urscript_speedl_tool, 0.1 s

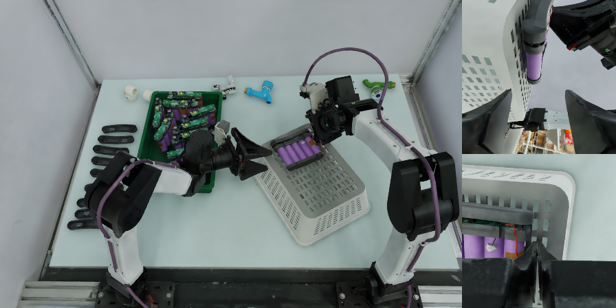R 202 840 585, -29 83 47, 85 0 52, 0. L 44 823 509, 92 20 35, 16 -98 12, 63. Camera 963, -5 84 54, 100 6 0

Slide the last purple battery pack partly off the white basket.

speedl(in_tool([0.011, -0.069, 0.008, 0.08, 0.00, -0.14]), a=5) # right
rq_move(255) # right
speedl(in_tool([0.000, 0.000, 0.000, 0.00, 0.00, 0.00]), a=5) # left
rq_move(69) # left
